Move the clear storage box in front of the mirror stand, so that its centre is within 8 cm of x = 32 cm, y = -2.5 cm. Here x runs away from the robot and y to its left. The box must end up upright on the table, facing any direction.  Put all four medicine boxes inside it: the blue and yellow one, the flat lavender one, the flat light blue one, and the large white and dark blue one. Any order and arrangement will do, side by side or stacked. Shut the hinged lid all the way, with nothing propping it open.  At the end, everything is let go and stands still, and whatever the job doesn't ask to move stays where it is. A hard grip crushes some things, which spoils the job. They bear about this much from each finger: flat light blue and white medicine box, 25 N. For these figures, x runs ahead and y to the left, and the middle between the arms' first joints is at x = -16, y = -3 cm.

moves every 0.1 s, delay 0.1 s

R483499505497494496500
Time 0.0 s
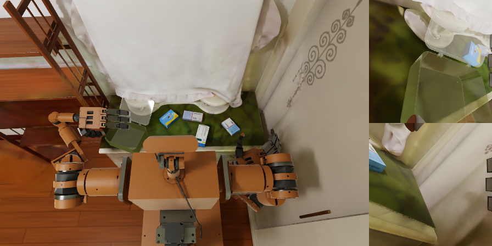C561 R591788378499537593404472510114e581785286 L376785395499596528573481566121e353764341

R463496511496486492500 L499502498
R449495515495481488500 L499502498
R441496517493479486500
R437496517493478486500
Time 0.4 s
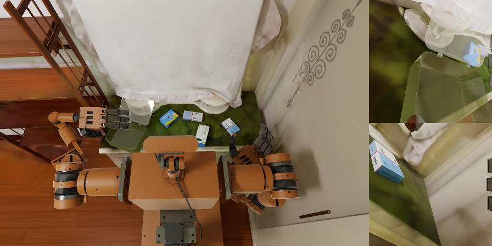C561 R573788383485548587401489489114e583785284 L376785395499596528573481566121e353764341

R436497516494478486500
R435498516495478485500
R435499516495479485500
R435500516494479486500
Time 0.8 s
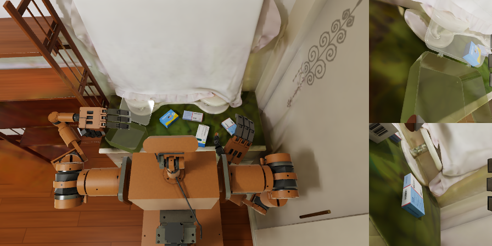C561 R547789390472561574409507459114e587785283 L376785395499596528573481566121e353764341

R436500516495479486500e503500503
R436501516495480485500e500500504
R436503517493481485500
R436505517492480485500
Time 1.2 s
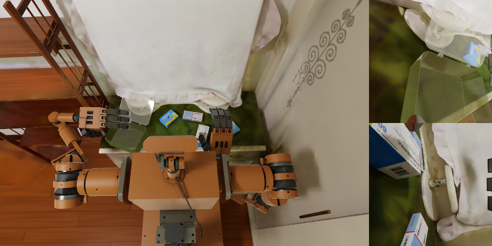C561 R520791397467575557428519433114e590786286 L376785395499596528573481566121e353764341

R437505518491480485500
R441506519490481486500
R444505518489481487500e492501522
R452505517487483488500e488501520
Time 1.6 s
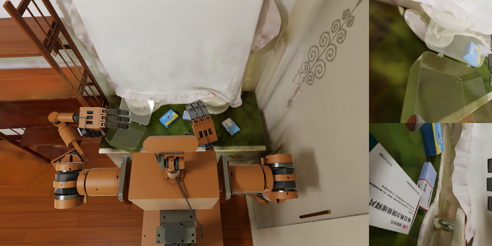C561 R496796405472589535455520413114e590786295 L376785395499596528573481566121e353764341

R459504517486485488500
R464501514486486490500
R468500512486488491500
R474499510485489492500
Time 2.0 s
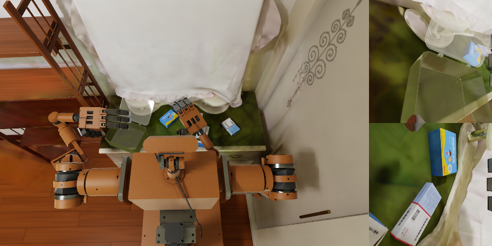C561 R482798411483598510475505403114e580785302 L376785395499596528573481566121e353764341

R477498507484490492500
R480499505484491491500
R482500503482492491500
R487501500482494490500
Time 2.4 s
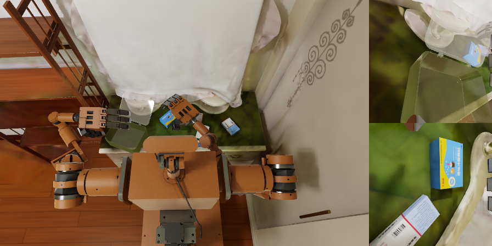C561 R475797415496599484487484402114e561781307 L376785395499596528573481566121e353764341

R491501499484495490500
R494499498491497494500e492492521
R500500500500500500500
R500500500500500500500
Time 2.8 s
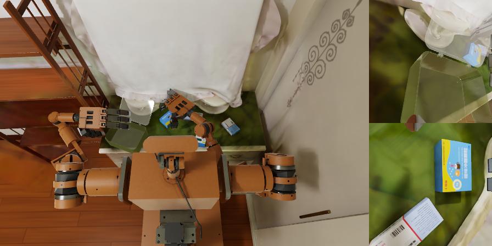C561 R474799415505596471488472405114e550777313 L376785395499596528573481566121e353764341

R495500495
R497497497
R498496497
R498496498
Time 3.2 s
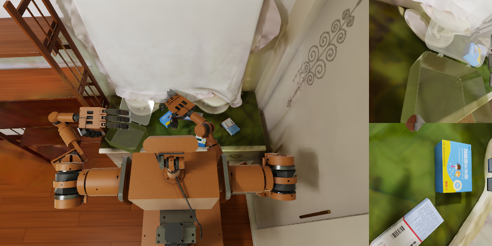C561 R474798415503595470487471405114e550777313 L376785395499596528573481566121e353764341

R498496498
R498496498
R498496498
R498496498
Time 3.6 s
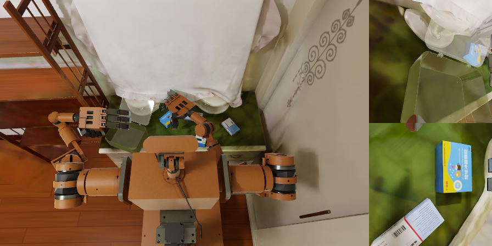C561 R474798414503595470488471405114e550777313 L376785395499596528573481566121e353764341

R499496498
R499495498
R498495498
R498496498
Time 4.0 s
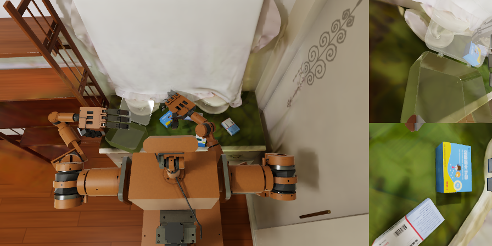C561 R475797414503595470488471405114e550777313 L376785395499596528573481566121e353764341

R498497498
R498497499
R497497499
R497497499
R498496493
R499495487
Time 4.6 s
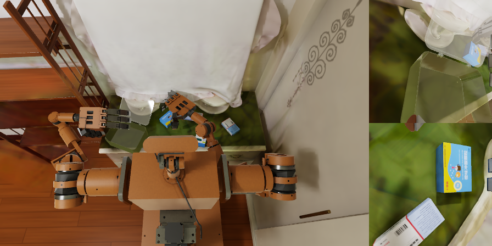C561 R475797413503595469488470405114e551777312 L376785395499596528573481566121e353764341

R497497487
R495498488501499501500e507505493
R488502492504499502500e513507494
R483508495506499503500
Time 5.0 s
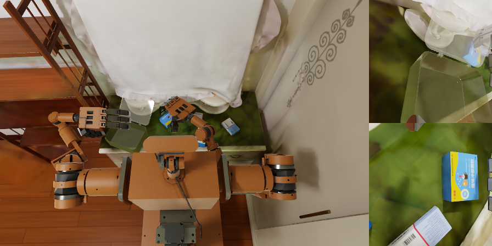C561 R473797408501596471489471405114e553779308 L376785395499596528573481566121e353764341

R480510495506499504500
R480510494506498504500
R487504497503499503500
R495498499
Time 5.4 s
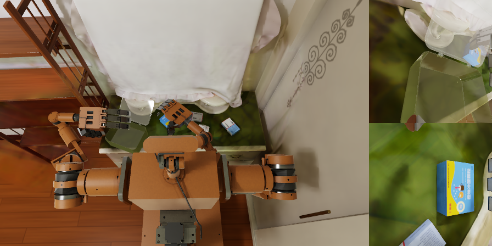C561 R467803405497597476492476403114e557781306 L376785395499596528573481566121e353764341

R497496500
R497496500
R498497499
R498497499
R498498500
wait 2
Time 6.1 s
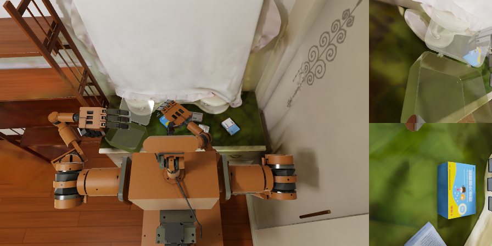C561 R466803405497597477491476403114e557781306 L376785395499596528573481566121e353764341

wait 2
R500506502
R500512505501500499500
R501513504
R501512501
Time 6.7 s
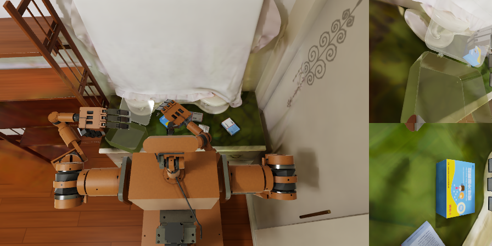C561 R466806407498597478491478403114e559781308 L376785395499596528573481566121e353764341

R500512500
R500512500e512503507
R503507497e512503502
R508502494
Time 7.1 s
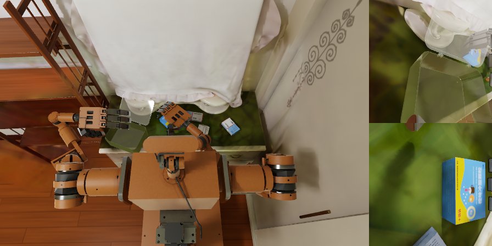C561 R467810406497597477491477403114e563782308 L376785395499596528573481566121e353764341

R513501486
R517500481
R519502479
R519502480
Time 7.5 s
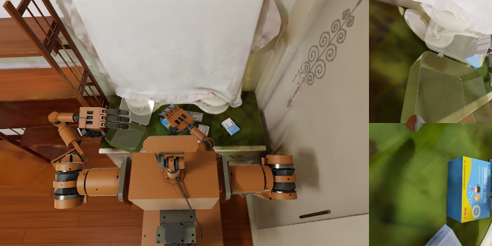C561 R473810399498598478491478403114e568784302 L376785395499596528573481566121e353764341

R513500487
R507498492
R503485497
R501474499
